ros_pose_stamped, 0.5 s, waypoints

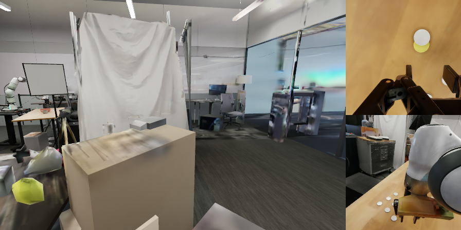R 527 210 69, -1 2 -100, 75 67 1, 46. Camera 2899 -3476 615, 7 98 -20, 100 -7 0
pose: {position: {x: 0.5270, y: 0.2102, z: 0.0691}, orientation: {x: -0.408, y: -0.913, z: -0.009, w: 0.008}}
gripper: {position: 0.0456}

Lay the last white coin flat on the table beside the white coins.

pose: {position: {x: 0.4937, y: 0.2428, z: 0.0194}, orientation: {x: -0.418, y: -0.908, z: 0.003, w: -0.001}}
gripper: {position: 0.0461}
